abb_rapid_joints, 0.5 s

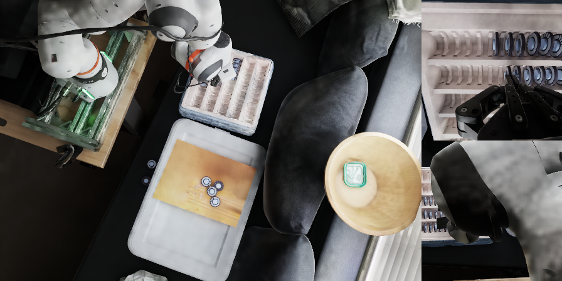R joints 27 55 -2 -126 -38 182 61, 378 235 -197, -1 0 -100, -5 100 0, 5. Camera 553 -318 1200, -7 20 -98, 94 34 0
MoveAbsJ [27.0,55.3,-2.2,-126.4,-38.2,181.5,60.8], vmax, fine, tool0;
g_MoveTo 5.4;

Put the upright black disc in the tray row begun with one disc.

MoveAbsJ [27.2,57.5,-2.3,-124.5,-38.0,181.4,60.9], vmax, fine, tool0;
g_MoveTo 0.0;
